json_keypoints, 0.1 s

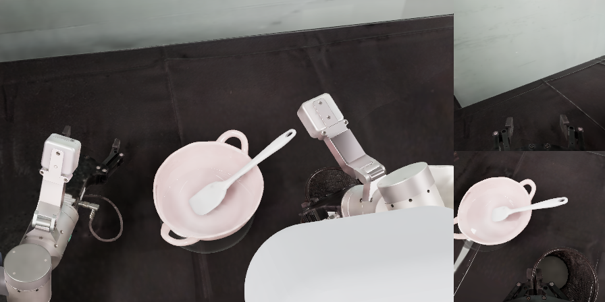R 402 -88 127, 51 27 -82, 43 -90 -4, 5. L 569 222 103, 93 -32 -16, -34 -93 -13, 70. Camera -102 99 1055, 55 -7 -83, -13 -99 0
{"right": {"points": [340.9, -120.4, 225.2, 396.7, -76.4, 127.8, 407.3, -98.8, 126.8]}, "left": {"points": [456.9, 260.5, 122.1, 553.7, 180.2, 97.1, 584.4, 264.3, 109.1]}}

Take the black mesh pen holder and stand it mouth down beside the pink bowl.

{"right": {"points": [345.6, -125.1, 265.8, 404.5, -78.1, 171.9, 412.5, -96.4, 169.9]}, "left": {"points": [451.3, 250.6, 135.4, 546.7, 166.2, 121.0, 577.5, 250.8, 113.1]}}
